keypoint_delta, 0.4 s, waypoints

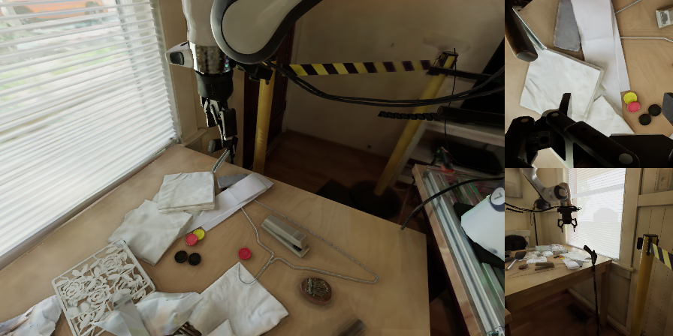R -68 327 509, 1 100 6, 48 5 -88, 88. Camera 580, 2 64 77, 100 -4 0

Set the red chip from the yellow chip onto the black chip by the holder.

R432662416465504466522498511
